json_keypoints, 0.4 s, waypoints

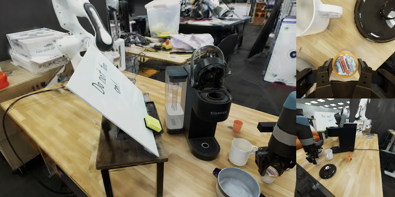R 347 56 47, 0 0 -100, -66 -75 0, 47. Camera 292 643 589, 67 -55 -49, -64 -76 -2
{"arm": {"points": [346.3, 55.8, 167.2, 369.2, 81.3, 47.4, 324.6, 30.9, 47.1]}}

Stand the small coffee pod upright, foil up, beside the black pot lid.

{"arm": {"points": [346.8, 55.9, 165.8, 370.1, 82.2, 45.9, 323.8, 29.9, 45.8]}}
